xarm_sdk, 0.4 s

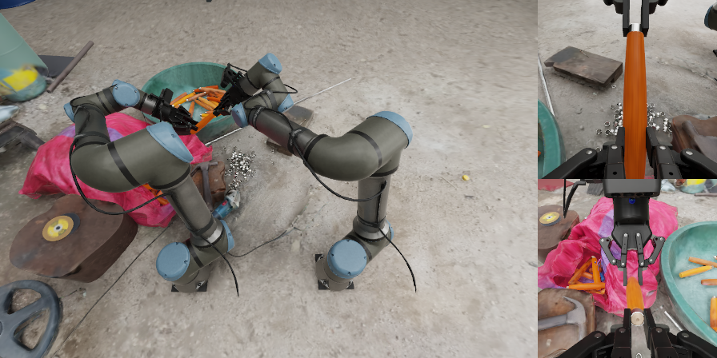R 564 177 357, 1 77 -64, 100 -1 0, 17. L 563 288 281, 1 -78 -62, -100 -1 0, 26. Camera -199 -45 1006, 55 1 -84, -1 -100 -2
right.set_servo_cartesian([564.0, 177.1, 357.3, 179.6, -50.3, 89.9])
right.set_gripper_position(162)
left.set_servo_cartesian([563.4, 287.7, 281.4, -179.7, -51.5, -89.7])
left.set_gripper_position(249)

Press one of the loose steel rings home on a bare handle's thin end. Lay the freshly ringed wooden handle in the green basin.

right.set_servo_cartesian([561.9, 145.6, 371.7, 180.2, -49.0, 89.5])
right.set_gripper_position(310)
left.set_servo_cartesian([570.9, 290.4, 283.4, -179.6, -49.7, -89.8])
left.set_gripper_position(0)
